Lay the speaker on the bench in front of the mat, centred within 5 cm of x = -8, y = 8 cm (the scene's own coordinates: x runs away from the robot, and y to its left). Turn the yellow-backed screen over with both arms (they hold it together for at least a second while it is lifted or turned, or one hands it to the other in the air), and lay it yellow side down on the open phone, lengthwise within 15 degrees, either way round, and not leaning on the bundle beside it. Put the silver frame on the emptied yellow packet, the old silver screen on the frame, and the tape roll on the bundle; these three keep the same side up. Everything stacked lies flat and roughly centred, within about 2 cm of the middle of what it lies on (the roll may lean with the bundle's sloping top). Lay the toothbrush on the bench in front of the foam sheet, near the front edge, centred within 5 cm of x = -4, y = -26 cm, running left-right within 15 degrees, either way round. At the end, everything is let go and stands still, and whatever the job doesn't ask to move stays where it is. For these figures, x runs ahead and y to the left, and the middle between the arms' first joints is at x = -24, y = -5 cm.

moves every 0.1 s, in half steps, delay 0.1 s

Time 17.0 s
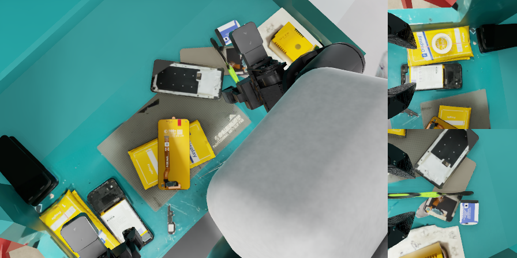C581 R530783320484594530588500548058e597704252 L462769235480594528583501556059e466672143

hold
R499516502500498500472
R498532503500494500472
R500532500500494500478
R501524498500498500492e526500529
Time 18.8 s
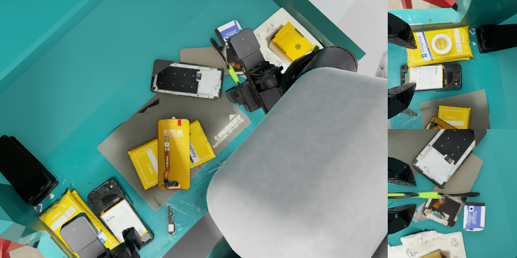C581 R529791320483594530587500550030e605703262 L462769235480594529583501556059e466671143

R500508500e514496523
R500500500
R500500500500500500500
hold
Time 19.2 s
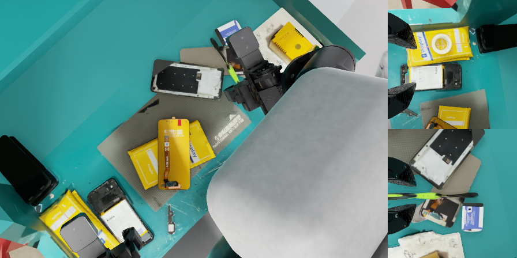C581 R529791321482594530587500550030e606703264 L462769235480594529583501556059e466671143

hold
R500502496
R500502496
R499500497500500500469
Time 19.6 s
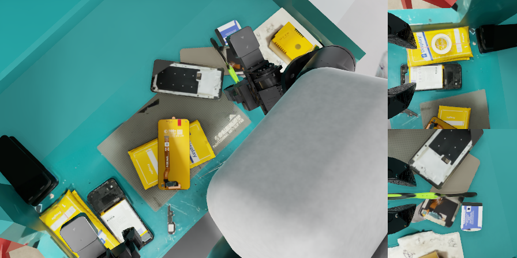C581 R529791321482594530587501549030e606703264 L462769235480594529583501556059e466671143

R499498497500500500469
R499498497500500500479
R501498498500500500492e508498510
R500498500500500500492e508498510
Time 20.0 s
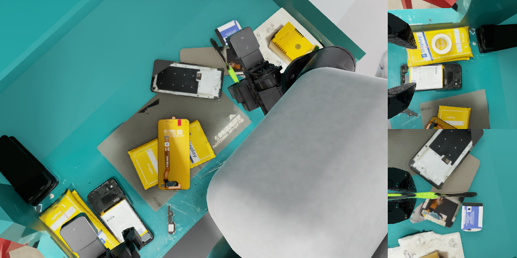C581 R528791321482594530587501549009e607703264 L462769235480594529583501556059e466671143

R502498504500500500491
R500498504
R500498504
hold
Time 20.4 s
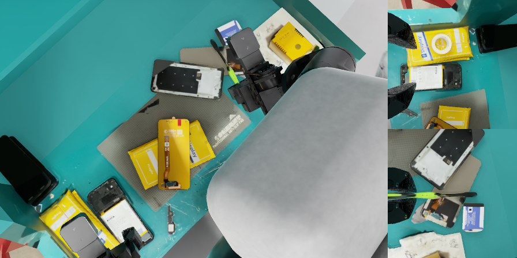C581 R528791321482594530587501549009e607702265 L462769235480594529583501556059e466671143

hold
hold
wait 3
R500490500
R500480500
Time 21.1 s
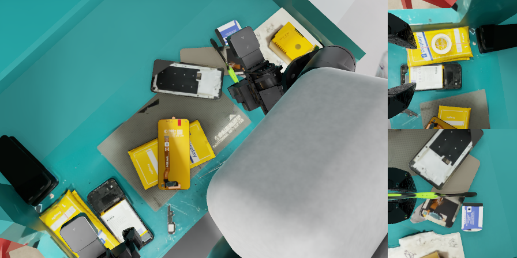C581 R529791321482594530587501549009e608702264 L462769235480594529583501556059e466671143

R511454490500506500491
R524436477500514500491
R555454448500534500491e544480424
R585478424499552502491e560464393
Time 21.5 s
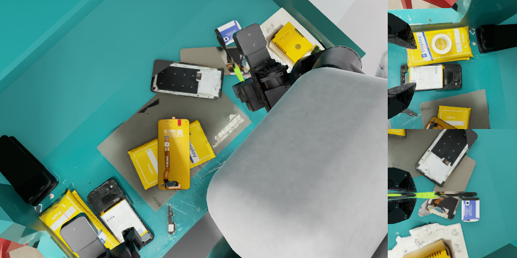C581 R533780319486593534593501537009e610700256 L462769235480594529583501556059e466671143

R595500409496556500491
R581502419496560500491
R561504442496562500491
R548508452496564500491e480476432
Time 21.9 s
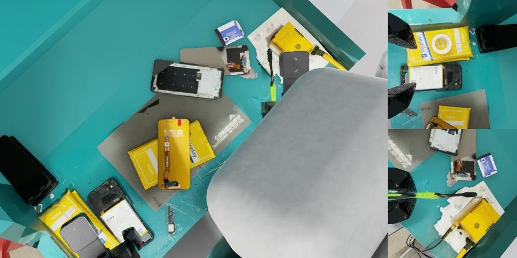C581 R548780306499593536600501500009e615694237 L462769235480594529583501556059e466671143

R529510474498566499491e471494464
R516516479497564498491
R500516488497562501491
R496514495499562502491e471528538
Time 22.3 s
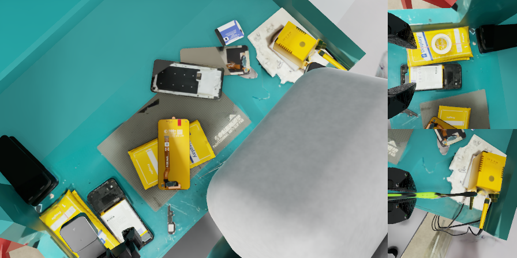C581 R555782301517594531588500453009e609693230 L462769235480594529583501556059e466671143

R494522498499552502491e475528546
R492530502499538502491
R496534500500520500491
R495536497e497512531
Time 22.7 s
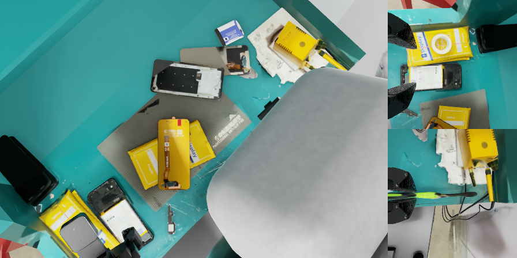C581 R556786301525594523567500425009e603698237 L462769235480594529583501556059e466671143

R495526497e512510536
R495512504
R494504501
R496502500
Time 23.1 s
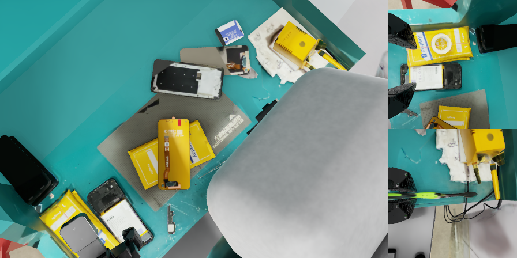C581 R556791301526594522565500424009e603700241 L462769235480594529583501556059e466671143

R496500500
R496500500
R496500500
R496500500
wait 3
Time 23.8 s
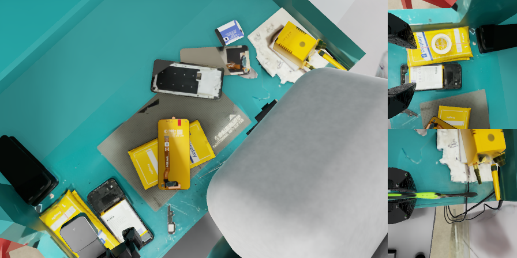C581 R555791301526594523566500425009e604700242 L462769235480594529583501556059e466671143

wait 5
R500492500
R500486500
R485482497500504500491e500506522
R472484492498508499491e485510526
R457494496500508500491
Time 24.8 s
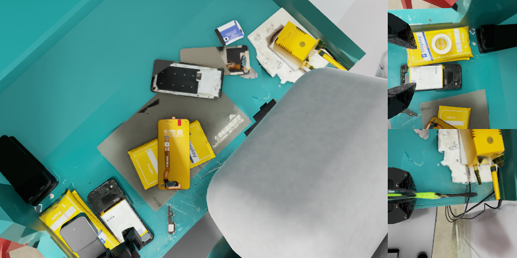C581 R553788301526594522564500423009e603700243 L462769235480594529583501556059e466671143

R459504497500510500491
R476512496500506500491
R491516499e495508530
R503514499e508508536
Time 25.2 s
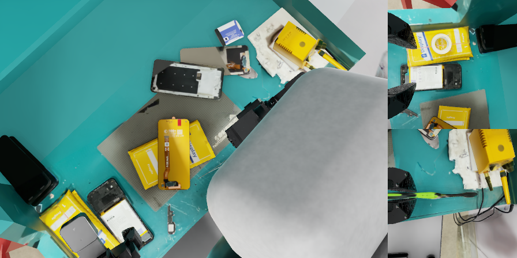C581 R546790300526594520560501420009e597702246 L462769235480594529583501556059e466671143

R503506502
hold
R504502498
R504502500
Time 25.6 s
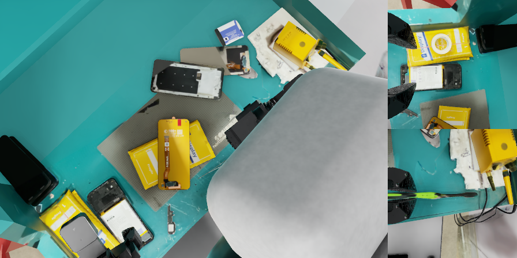C581 R546791300526594521561501421009e598703249 L462769235480594529583501556059e466671143

R503500499
hold
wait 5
R500500500500502500540
R500498500500502500540
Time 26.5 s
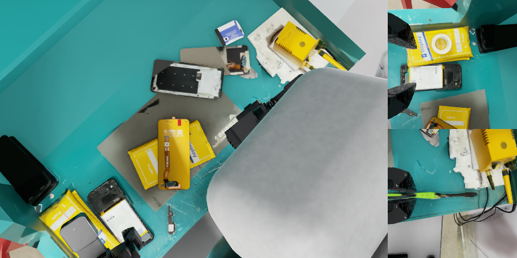C581 R546791300527594521561500420011e598703249 L462769235480594529583501556059e466671143

R502482501500500500540
R502466504500500500540e515500507
R509448530500494500540e514494483
R515438557500488500536
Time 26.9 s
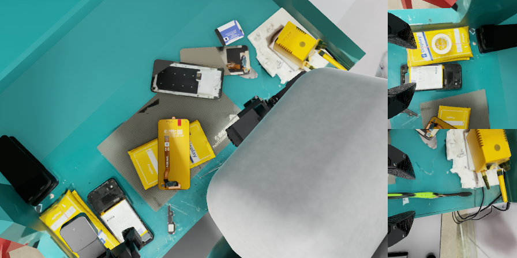C581 R546786301527594521562500421062e599703249 L462769235480594529583501556059e466671143

R537446590500488500523
R546460609500486500511
R548472624502482501500
R543478628503480502500
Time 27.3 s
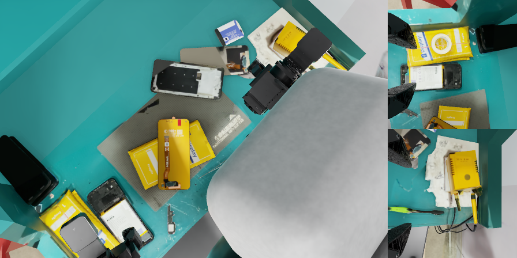C581 R552777318524594522571499430092e602702249 L462769235480594529583501556059e466671143

R540484619504482500500e549498594
R534488603503484499500e540494585
R521492571503488499500
R515494548503494499500
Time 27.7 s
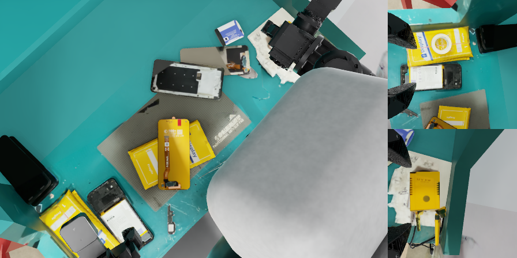C581 R559775339520594526580500439092e610702264 L462769235480594529583501556059e466671143

R504500519
R503500509
hold
hold
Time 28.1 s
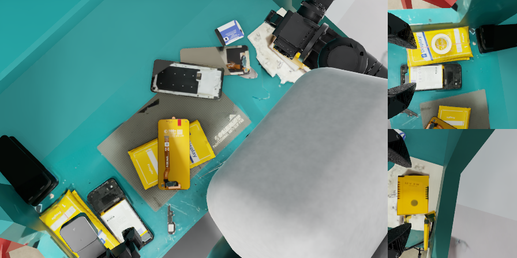C581 R560774343520594527581500441092e611701268 L462769235480594529583501556059e466671143

hold
R501508503
R504516505
R506524506
R505528508
R502524504
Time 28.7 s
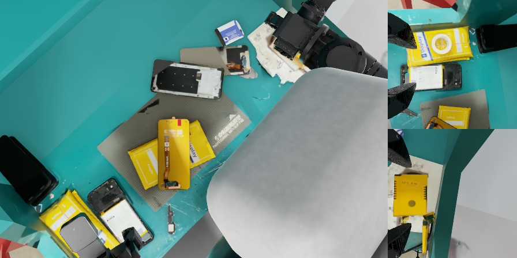C581 R561779344520594527581500441092e611701268 L462769235480594529583501556059e466671143

R499516502
R497510498e507498512
R497506498e509496513
R497504501
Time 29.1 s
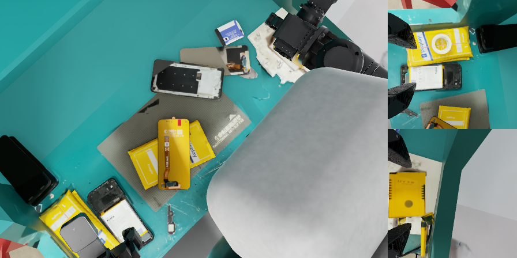C581 R561781344520594527580500441092e611701269 L462769235480594529583501556059e466671143

hold
hold
hold
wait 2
R498500499500500500467
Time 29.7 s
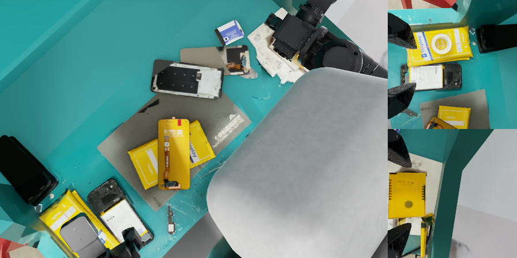C581 R561781344520594527581500441092e611701270 L462769235480594529583501556059e466671143

R500500500500500500467
R500500500500500500472
R500500500500500500483
R500500500500500500483
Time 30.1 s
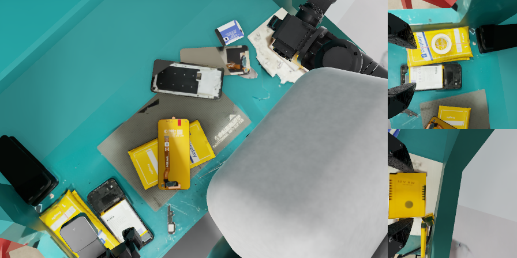C581 R561782344520594527581500441078e611701270 L462769235480594529583501556059e466671143

R500500500500500500483
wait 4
R498500499500504500490
R497498498500510500490
R493498496500520500490
R490500493500526500490
R489500495500520500490
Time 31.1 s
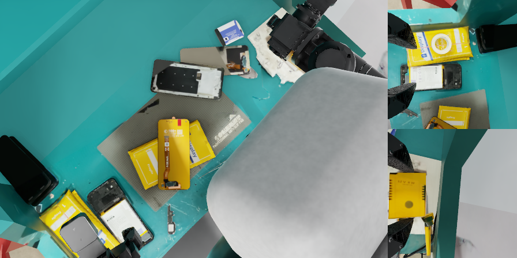C581 R560781343524594525573500432078e607702269 L462769235480594529583501556059e466671143

R492500497499514502490e489502510
R497500498500508500490e501498513
hold
hold
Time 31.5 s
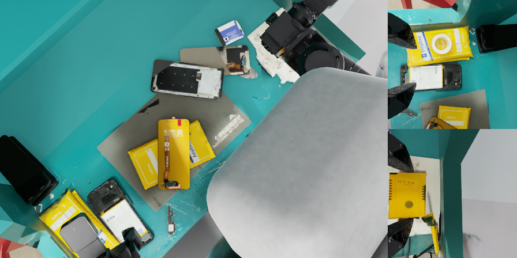C581 R559781343525594523569500427078e605703270 L462769235480594529583501556059e466671143

hold
hold
R500498500500500500514
R500498500500500500508
